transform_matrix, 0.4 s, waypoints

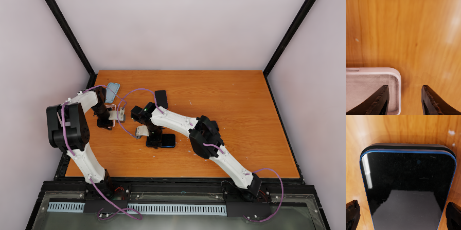R 247 100 28, -4 -4 -100, 100 -2 -4, 82. L 322 356 35, -5 -1 -100, -99 -16 6, 31. Camera -115 2 857, 52 2 -85, 1 -100 -2
right matrix: 0.014 0.999 -0.036 0.247 0.999 -0.015 -0.038 0.100 -0.038 -0.036 -0.999 0.028; gripper: 0.082
left matrix: 0.158 -0.986 -0.055 0.322 -0.987 -0.158 -0.007 0.356 -0.002 0.055 -0.998 0.035; gripper: 0.031

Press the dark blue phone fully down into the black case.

right matrix: 0.011 0.999 -0.033 0.246 1.000 -0.012 -0.019 0.083 -0.020 -0.032 -0.999 0.033; gripper: 0.040
left matrix: 0.139 -0.990 -0.020 0.326 -0.990 -0.139 0.003 0.357 -0.006 0.019 -1.000 0.038; gripper: 0.030
